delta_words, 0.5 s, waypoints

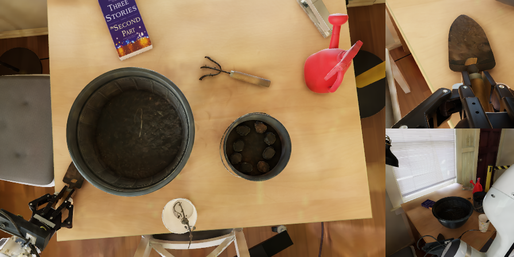R -396 932 -105, 32 61 72, 91 0 -41, 21. Camera 947, -4 100 8, 100 4 0

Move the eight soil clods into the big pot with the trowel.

R up 50 near 20 tipaway 0 close 21
